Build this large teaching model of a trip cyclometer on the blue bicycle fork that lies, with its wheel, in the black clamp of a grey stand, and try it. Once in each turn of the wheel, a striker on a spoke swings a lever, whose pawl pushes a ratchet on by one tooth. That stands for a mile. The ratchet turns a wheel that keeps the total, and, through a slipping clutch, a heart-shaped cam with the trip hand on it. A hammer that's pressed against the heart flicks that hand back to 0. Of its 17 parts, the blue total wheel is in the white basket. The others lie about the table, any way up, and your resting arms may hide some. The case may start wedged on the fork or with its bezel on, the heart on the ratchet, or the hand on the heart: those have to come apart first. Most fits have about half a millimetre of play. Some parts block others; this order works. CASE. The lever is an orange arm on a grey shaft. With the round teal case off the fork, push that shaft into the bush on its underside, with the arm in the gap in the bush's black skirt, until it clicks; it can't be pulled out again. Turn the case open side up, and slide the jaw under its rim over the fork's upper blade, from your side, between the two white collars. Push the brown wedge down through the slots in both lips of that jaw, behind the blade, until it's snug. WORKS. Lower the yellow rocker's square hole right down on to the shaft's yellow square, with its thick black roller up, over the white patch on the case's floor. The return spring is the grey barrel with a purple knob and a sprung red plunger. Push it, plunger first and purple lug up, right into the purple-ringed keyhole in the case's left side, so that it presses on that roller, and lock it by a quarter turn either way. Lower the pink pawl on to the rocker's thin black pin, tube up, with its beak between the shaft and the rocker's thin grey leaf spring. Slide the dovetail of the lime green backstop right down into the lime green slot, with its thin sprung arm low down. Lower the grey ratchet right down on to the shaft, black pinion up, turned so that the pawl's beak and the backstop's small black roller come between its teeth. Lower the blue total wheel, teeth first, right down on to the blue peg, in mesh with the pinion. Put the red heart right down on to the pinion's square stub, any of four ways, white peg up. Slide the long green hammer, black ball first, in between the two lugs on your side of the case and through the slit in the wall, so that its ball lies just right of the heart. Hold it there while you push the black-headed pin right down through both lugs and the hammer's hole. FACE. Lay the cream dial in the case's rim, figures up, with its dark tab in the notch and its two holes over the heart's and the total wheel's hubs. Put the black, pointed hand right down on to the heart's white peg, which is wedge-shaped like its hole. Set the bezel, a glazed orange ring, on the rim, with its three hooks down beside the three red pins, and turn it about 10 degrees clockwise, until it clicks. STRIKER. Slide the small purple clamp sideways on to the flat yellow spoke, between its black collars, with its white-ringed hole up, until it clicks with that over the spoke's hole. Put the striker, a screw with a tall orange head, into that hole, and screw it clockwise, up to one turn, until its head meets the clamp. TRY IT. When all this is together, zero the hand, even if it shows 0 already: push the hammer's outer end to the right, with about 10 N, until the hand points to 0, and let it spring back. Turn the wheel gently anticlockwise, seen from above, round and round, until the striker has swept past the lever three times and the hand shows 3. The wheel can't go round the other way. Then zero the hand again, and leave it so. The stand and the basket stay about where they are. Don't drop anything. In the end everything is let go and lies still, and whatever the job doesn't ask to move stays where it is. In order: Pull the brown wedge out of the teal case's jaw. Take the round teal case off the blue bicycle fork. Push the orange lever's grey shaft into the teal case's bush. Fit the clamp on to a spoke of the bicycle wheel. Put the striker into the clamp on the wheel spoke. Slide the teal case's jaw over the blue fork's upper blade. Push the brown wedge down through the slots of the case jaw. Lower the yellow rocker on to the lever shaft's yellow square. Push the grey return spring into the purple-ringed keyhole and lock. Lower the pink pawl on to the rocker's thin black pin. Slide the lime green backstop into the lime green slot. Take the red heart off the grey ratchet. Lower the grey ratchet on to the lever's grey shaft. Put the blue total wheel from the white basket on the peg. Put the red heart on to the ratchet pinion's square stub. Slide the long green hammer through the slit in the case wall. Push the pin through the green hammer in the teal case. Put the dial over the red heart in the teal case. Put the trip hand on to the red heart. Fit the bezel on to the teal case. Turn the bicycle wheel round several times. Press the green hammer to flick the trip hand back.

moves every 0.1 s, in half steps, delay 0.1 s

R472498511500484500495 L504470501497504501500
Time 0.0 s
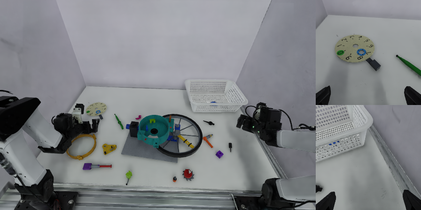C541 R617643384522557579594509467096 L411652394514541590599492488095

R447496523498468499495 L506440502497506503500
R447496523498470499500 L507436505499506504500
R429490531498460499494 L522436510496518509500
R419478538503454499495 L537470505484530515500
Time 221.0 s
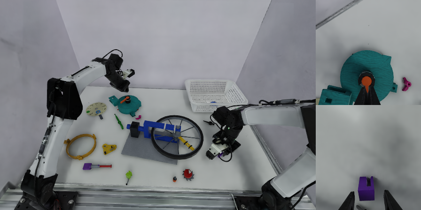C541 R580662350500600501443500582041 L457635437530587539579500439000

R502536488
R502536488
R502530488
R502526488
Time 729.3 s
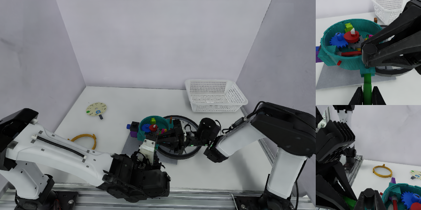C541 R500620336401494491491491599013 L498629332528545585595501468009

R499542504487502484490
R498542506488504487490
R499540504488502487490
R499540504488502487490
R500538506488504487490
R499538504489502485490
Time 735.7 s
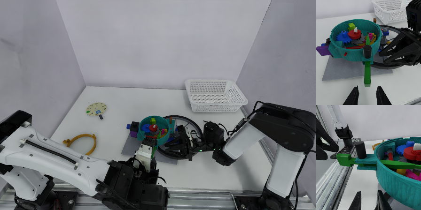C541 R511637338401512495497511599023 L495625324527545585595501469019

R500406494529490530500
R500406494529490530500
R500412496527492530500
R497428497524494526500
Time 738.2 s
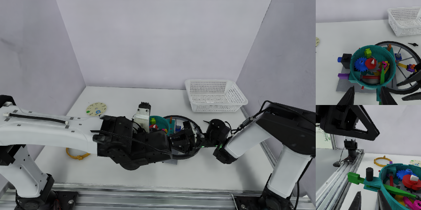C541 R511625337400499491491497600023 L491607342513552584599500485030

L469546576471484519500
L466550573471484519500
L461552575470484517500
L457550576469482514500
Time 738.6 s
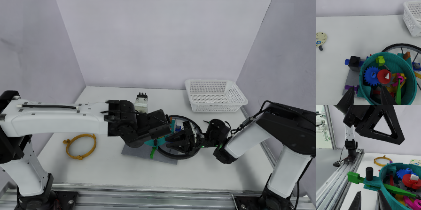C541 R511626337400500491491497600023 L486610355502560580600503496030

L453550574468482511500
L450550571469482510500
L463544548474490507500
L458544544474490505500
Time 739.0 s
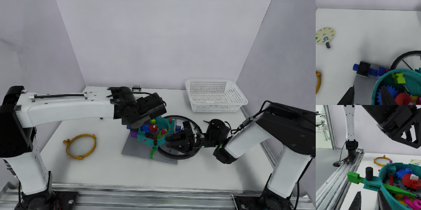C541 R511626337400500491491497600023 L478613368491567574600505508030

L454544543473490503500
L447544549471488502500
L438548556472484500500
L436550555471484498500
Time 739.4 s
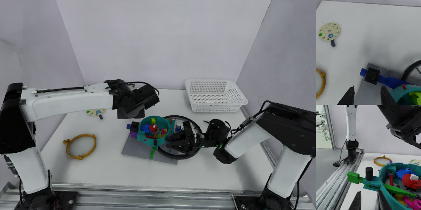C541 R511626337400500491491497600023 L471616375486572568599506515030

L446550548471486498500
L446556548472486496500
L445558550472486494500
L450554547475488493500
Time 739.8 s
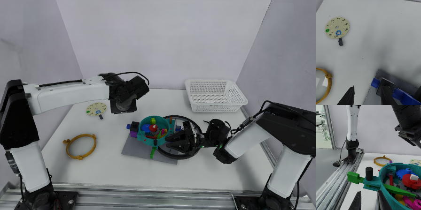C541 R511626337400500491491497600023 L460620383480578559597507524030

L449556549476488491500
L449560549476488489500
L455560547476488489500
L452564548479488488500
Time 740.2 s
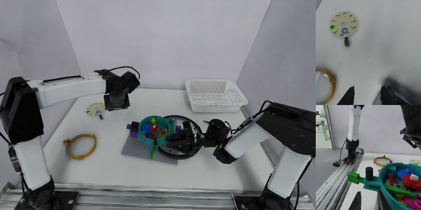C541 R511626337400500491491497600023 L450625391476583551594507533030

L451566546479488488500
L458562544482490487500
L452566542482488485500
L449572539482488485500
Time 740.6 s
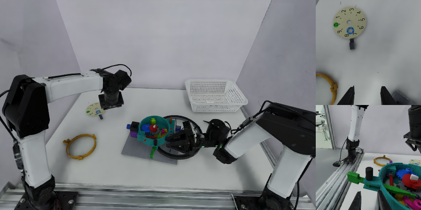C541 R511626337400500491491497600023 L441632397475587543591506541030

L445574537483488483500
L439580531483488483500
L440584524481490482500
L445584516483492483500
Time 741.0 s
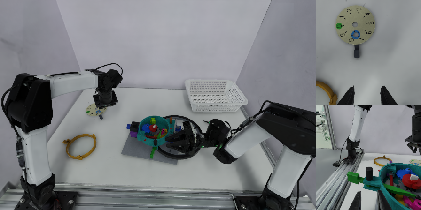C541 R511626337400500491491497600023 L431638403476590538588503548030

L460574510484494485500
L472570507486496486500
L483564506488498487500
L486564503489500489500
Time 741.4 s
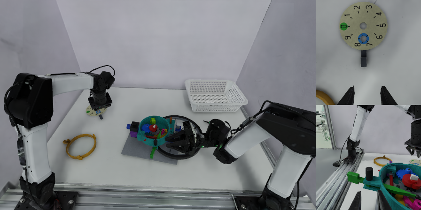C541 R511626337400500491491497600023 L424645406478592534585501552030

L485562501488500491500
L485556499490500492500
L487552500490500492500
L488552498490500492500
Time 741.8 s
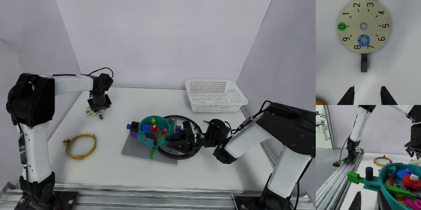C541 R511626337400500491491497600023 L422649407479592533585500553030

L488552498488500491500
L487552495488500491500
L490548492488500491500
L493542491490500492500
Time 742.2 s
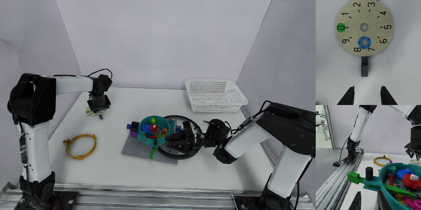C541 R511626337400500491491497600023 L421651409480592532584500554030

L495538490490500492500
L497536490489500494500
L496536488489500494500
L496536488489500494500
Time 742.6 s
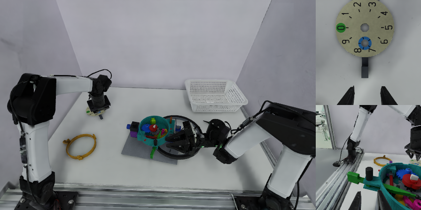C541 R511626337400500491491497600023 L421652409480593532584499554030

L495532490491500495500
L497522492493500495500
L501508498
hold
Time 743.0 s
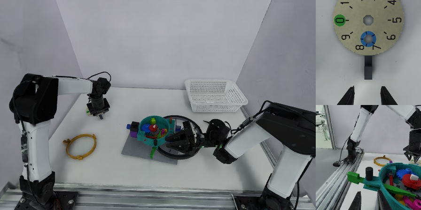C541 R511626337400500491491497600023 L420656407483594528584500554030

L502498501
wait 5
L499506504
L495516507
L494526511
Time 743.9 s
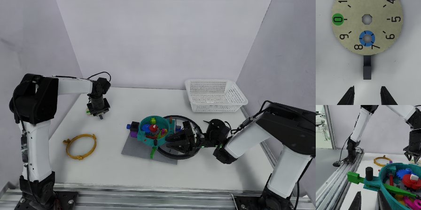C541 R511626337400500491491497600023 L420656407483594528584499554030

L491534512
L491530507
L492520505
L494510504
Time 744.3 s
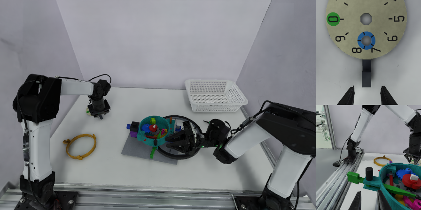C541 R511626337400500491491497600023 L420660408483595528584499554030

L496506505
L497508503
L495512502
L495516502
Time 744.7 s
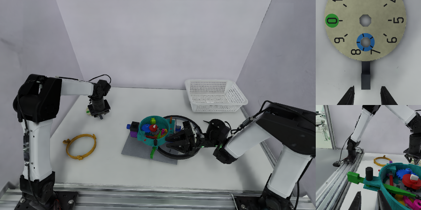C541 R511626337400500491491497600023 L420660409483594529584499554030

L493518502
L493518502
L493518502
L494516504
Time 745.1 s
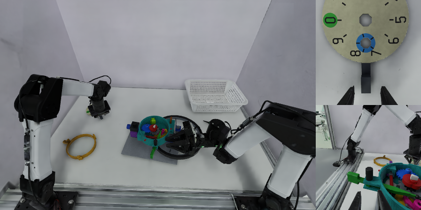C541 R511626337400500491491497600023 L419662409483594529584499554030

L494518504
L494518504
L494518504
L494516504
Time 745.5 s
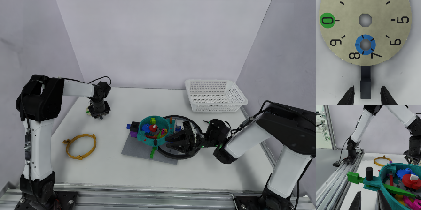C541 R511625337400500491491497600023 L419664410483594529584499554030

L495514502
L496510500
L496508499
L496508499
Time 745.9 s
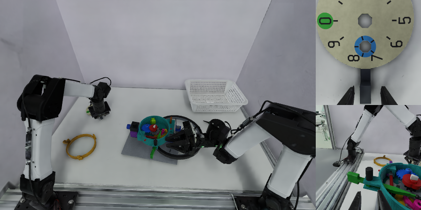C541 R511625337400500491491497600023 L419665411483594529584499554030

L496508499
L496506499
L498504499
hold
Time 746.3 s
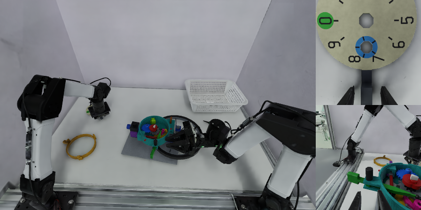C541 R511625337400500491491497600023 L418666410483594528584499554030

hold
hold
L500500500500500500470
L500500500500500500470
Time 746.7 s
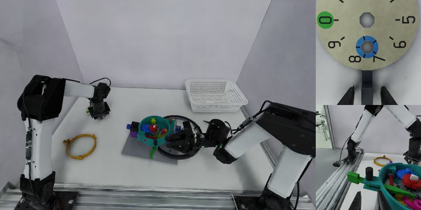C541 R511625337400500491491497600023 L418666410483594528584499554023

L500500500500500500484
L500500500500500500488
L500500500500500500488
L500500500500500500488
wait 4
R511470515498506495500 L507462498499504502490
R524438528497512490500 L514426497499508502490
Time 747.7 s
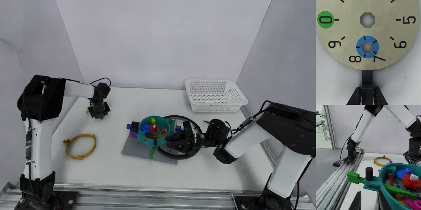C541 R511625337400500491491497600023 L418666410483594528584499554013

R543438550496522483500 L527414495497522501490
R555464570494528476500 L542406497497532501490
R551522568484528468500 L548408499500536500490
R552560571475530459500 L557410496501542498490
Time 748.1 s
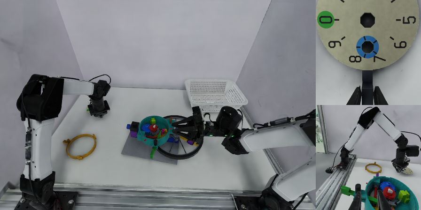C541 R517609344400499501501491600023 L419661410484595525588502548013

R555562570475530459500 L562412494501546498490
R553544563481528465500 L556416493501542498490
R557534564486528469500 L558412494503544497490
R560538563485528466500 L559410492503546497490
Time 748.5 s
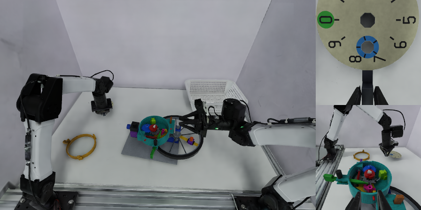C541 R524613355402514516516496599023 L425656409489596524595504531013

R555540559484526468500 L555412491505542498490
R566534551484526468500 L557410490506544496490
R577532540482526468500 L561408487506546496490
R577532529483524470500 L556412487506542496490
